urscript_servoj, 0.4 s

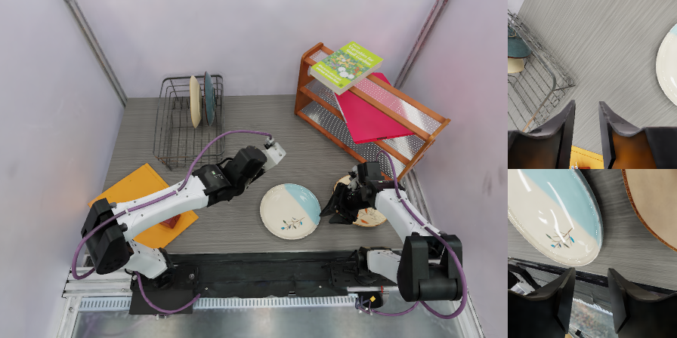R joints 0 65 32 -42 -27 29, 174 -212 72, 23 45 -86, -36 -78 -51, 37. L joints -56 81 66 -27 -29 15, 281 46 216, 76 -27 -59, -61 -62 -50, 23. Camera -194 16 980, 52 1 -85, -2 -100 -2
servoj([0.0069, 1.1288, 0.5637, -0.7357, -0.4659, 0.5088]) # right
rq_move(146) # right
servoj([-0.9824, 1.4194, 1.1510, -0.4672, -0.5079, 0.2574]) # left
rq_move(187) # left

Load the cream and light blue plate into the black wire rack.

servoj([0.0023, 1.1204, 0.5288, -0.7302, -0.4951, 0.5247]) # right
rq_move(145) # right
servoj([-1.2699, 1.6025, 1.1525, -0.5965, -0.8068, 0.1587]) # left
rq_move(185) # left
